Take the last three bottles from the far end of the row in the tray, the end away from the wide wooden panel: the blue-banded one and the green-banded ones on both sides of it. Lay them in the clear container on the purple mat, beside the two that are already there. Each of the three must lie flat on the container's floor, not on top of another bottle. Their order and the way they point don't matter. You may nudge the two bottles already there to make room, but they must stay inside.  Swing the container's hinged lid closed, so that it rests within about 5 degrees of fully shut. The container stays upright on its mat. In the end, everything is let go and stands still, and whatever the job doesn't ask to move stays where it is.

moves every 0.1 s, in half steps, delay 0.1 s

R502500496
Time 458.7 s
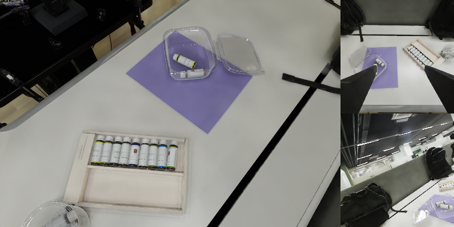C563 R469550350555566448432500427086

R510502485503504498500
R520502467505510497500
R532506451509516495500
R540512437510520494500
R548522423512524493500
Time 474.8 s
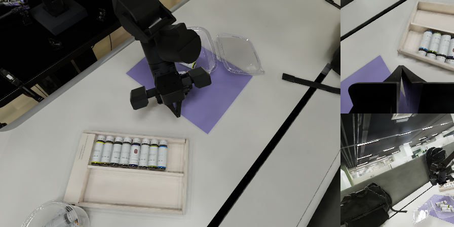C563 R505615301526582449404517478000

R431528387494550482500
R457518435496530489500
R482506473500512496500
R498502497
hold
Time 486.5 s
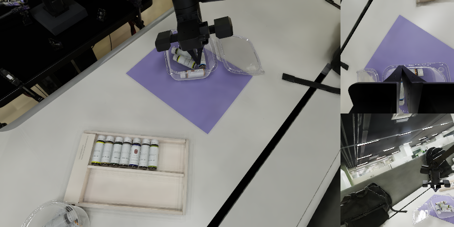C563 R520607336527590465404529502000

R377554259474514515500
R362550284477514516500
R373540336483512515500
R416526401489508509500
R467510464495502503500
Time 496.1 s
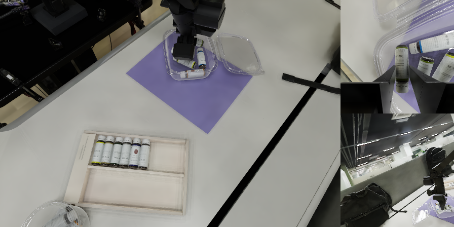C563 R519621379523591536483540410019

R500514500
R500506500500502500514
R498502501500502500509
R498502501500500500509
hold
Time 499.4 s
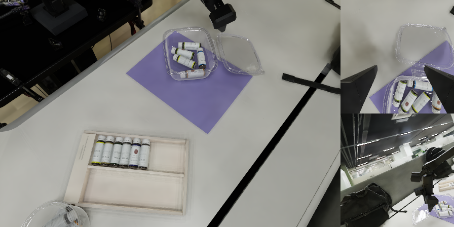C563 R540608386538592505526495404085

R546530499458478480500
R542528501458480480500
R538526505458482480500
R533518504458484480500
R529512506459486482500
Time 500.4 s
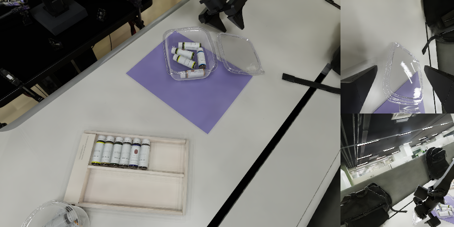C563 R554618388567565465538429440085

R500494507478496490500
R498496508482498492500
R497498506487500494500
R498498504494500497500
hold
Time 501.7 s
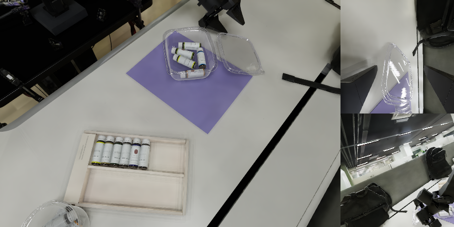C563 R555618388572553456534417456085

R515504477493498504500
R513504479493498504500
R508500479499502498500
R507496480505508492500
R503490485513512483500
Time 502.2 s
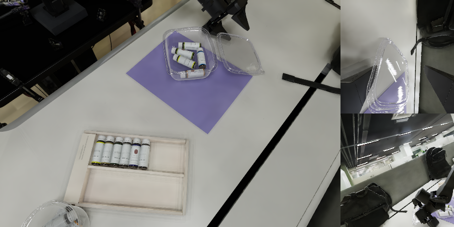C563 R558619383572552454535416460085

R498484489520516474500
R495480491519516470500
R493476492517512467500
R491476493516510465500
R490478492518510464500
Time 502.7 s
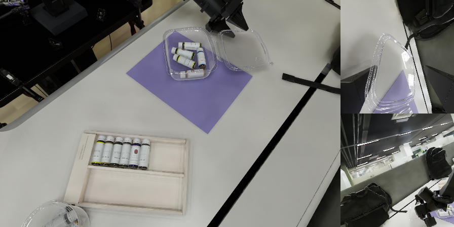C563 R558614380577542452510418444085

R490478494519510466500
R489478493517510467500
R487478494519508466500
R485480495519508466500
R483480494519506466500
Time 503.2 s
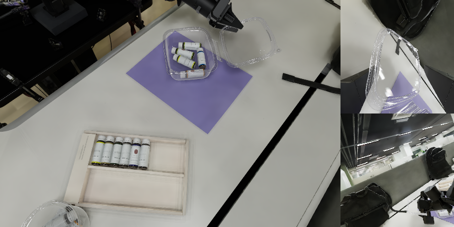C563 R555609379583526451482429432085

R483482494519506466500
R482482492521506465500
R480484493522506466500
R478488494522504466500
R475492494523504468500
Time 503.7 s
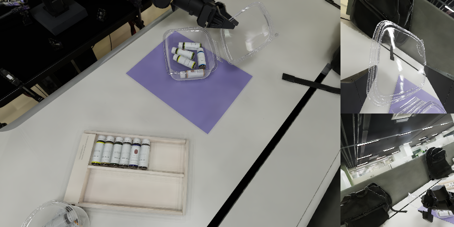C563 R551604377585510449460451423085

R474492492523502468500
R473494493525502471500
R471498494528502472500
R471502494530500473500
R472492496534502487500
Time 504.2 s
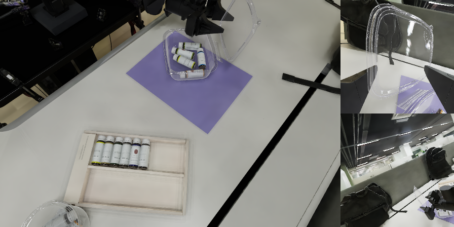C563 R544603376585500448449481416085

R472484496536502502500
R470472497537504508500
R467472499537504511500
R467478499532506507500
R469486499525506504500
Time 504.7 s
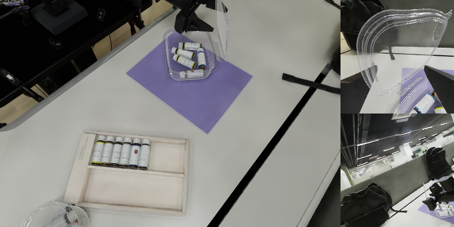C563 R536597375583518447445506417085

R472490500523506503500
R479492501517504502500
R479498501517504502500
R478500502519506501500
R478500502519506501500
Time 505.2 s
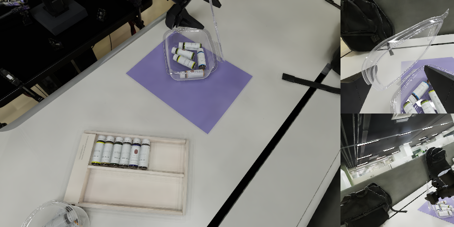C563 R530595375580529447441519422085

R479500501518506499500
R487500498509504499500
R488502500509504499500
R488504503511504498500
R485502502512506497500
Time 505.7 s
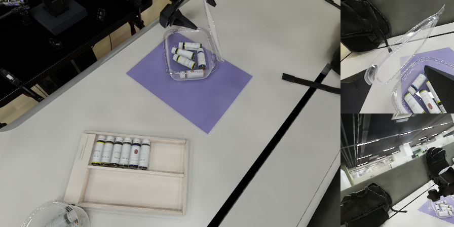C563 R526595375578535447438528427085

R487504501512506497500
R489502502511504498500
R489504502509504499500
R491502501509502499500
R491504501508502498500
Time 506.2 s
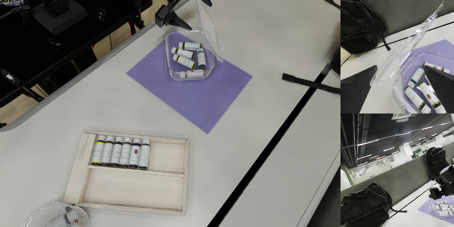C563 R523596376576539447435535433085

R494504501508504498500
R493504504508504498500
R491504501508504498500
R491506501508504498500
R494506501508504498500
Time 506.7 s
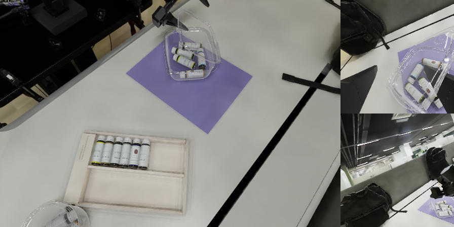C563 R521597376575541448434541437085

R494504501507504496500
R494504501507504496500
R492506502508504498500
R496502500
hold
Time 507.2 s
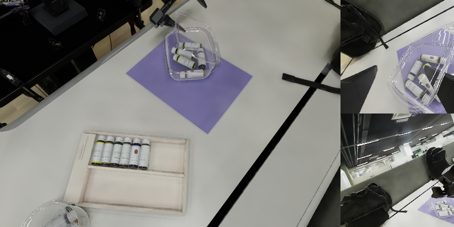C563 R520598376574543448432546443085

hold
hold
R489506502492494502500
R480512502487488505500
R476516503483486507500
R486510504489492504500
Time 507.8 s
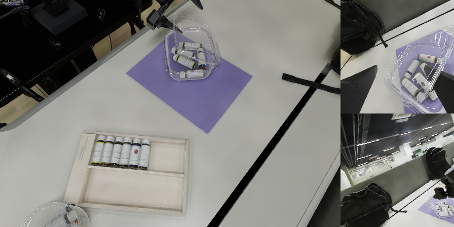C563 R517600377575542449434542437085

R485510502490494503500
R480512502489492504500
R473518502487490505500
R485510502490492503500
R485512502492494502500
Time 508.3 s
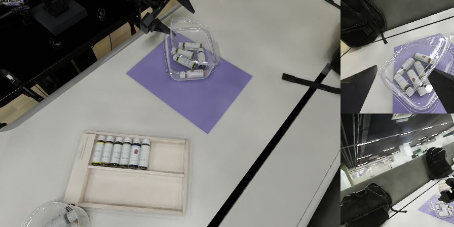C563 R512603377578540451438533429085

R481514499492496502500
R479518501492494502500
R479516501492494502500
R479516501491494501500
R482514501491496501500
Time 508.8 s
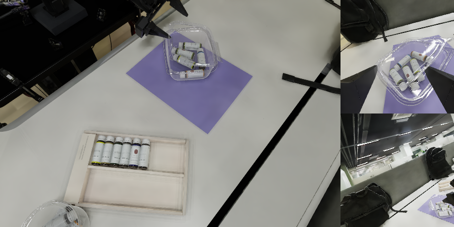C563 R507606377579537452441527424085

R478512499
R474508499497498502500
R477508500
R478500499
R476494498
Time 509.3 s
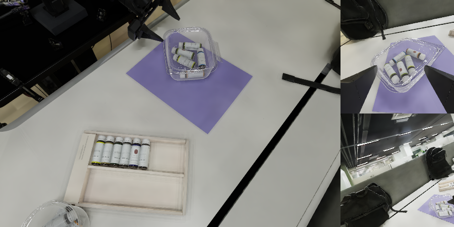C563 R502608377580536452442523422085

R471494498
R481496499
R467472499498498501500
R447446496495498503500
R437440495494498506500
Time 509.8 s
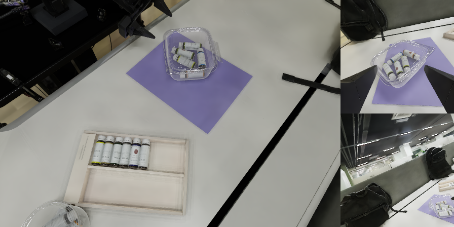C563 R494603376580536452443523421085

R442444497494498506500
R467468499
R488490500
hold
hold
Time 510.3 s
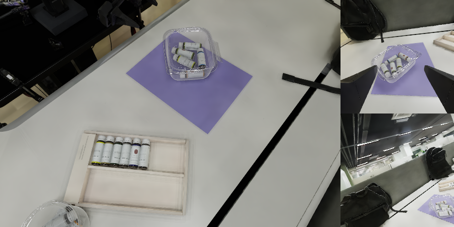C563 R485595376580537452443518420085

hold
hold
hold
hold
hold
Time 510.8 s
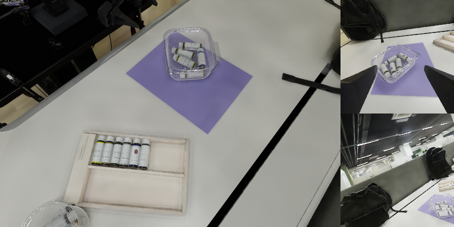C563 R485595376580537452443518420085

hold
hold
hold
hold
hold
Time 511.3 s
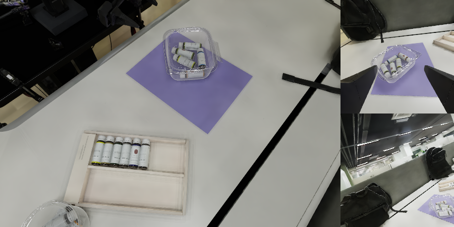C563 R485595376580536452443518420085

hold
hold
hold
hold
hold
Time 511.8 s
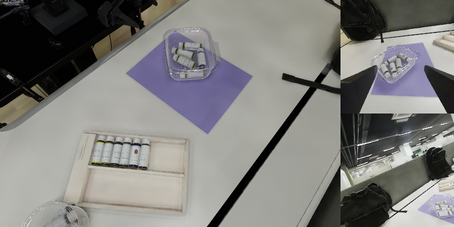C563 R485595376580536452443518420085

done
